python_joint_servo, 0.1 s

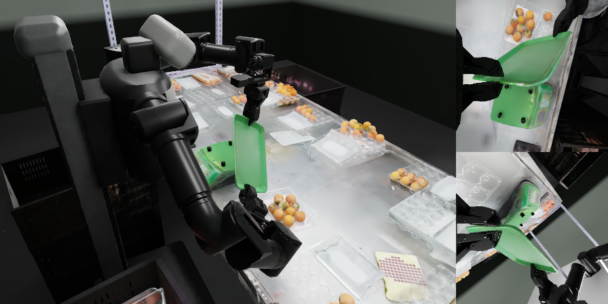R joints -11 -59 48 -78 24 -65 -13, 310 -132 154, 31 95 -4, 62 -17 77, 5. L joints -94 28 -86 -88 6 -12 -101, 429 53 307, -16 6 -99, -24 96 10, 6. Camera -179 -940 919, 39 75 -54, 89 -46 0
right.servo_j([-0.195, -1.025, 0.845, -1.358, 0.416, -1.129, -0.222])
right.gripper.move(0.005)
left.servo_j([-1.633, 0.484, -1.507, -1.541, 0.111, -0.212, -1.762])
left.gripper.move(0.006)

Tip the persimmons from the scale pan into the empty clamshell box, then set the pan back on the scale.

right.servo_j([-0.146, -1.091, 0.806, -1.524, 0.470, -0.984, -0.221])
right.gripper.move(0.000)
left.servo_j([-1.658, 0.663, -1.540, -1.759, 0.095, -0.178, -1.629])
left.gripper.move(0.000)
